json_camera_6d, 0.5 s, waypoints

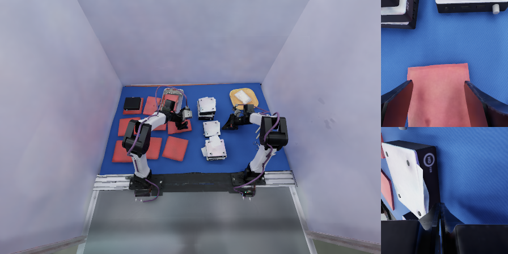R 231 4 1044, -74 9 66, 65 34 68, 0. L -26 -29 1028, 79 15 59, 11 92 -38, 64. Camera 955, 0 -47 -88
{"right": {"position": [0.231, 0.004, 1.044], "rotation": [0.165, -0.936, 0.310, 0.648, 0.340, 0.682], "gripper": 0.000}, "left": {"position": [-0.026, -0.029, 1.028], "rotation": [0.596, -0.366, -0.714, 0.112, 0.919, -0.378], "gripper": 0.064}}

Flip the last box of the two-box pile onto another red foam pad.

{"right": {"position": [0.229, 0.000, 1.050], "rotation": [0.157, -0.946, 0.284, 0.647, 0.316, 0.694], "gripper": 0.000}, "left": {"position": [0.037, -0.007, 1.032], "rotation": [0.466, -0.455, -0.759, 0.091, 0.878, -0.470], "gripper": 0.058}}
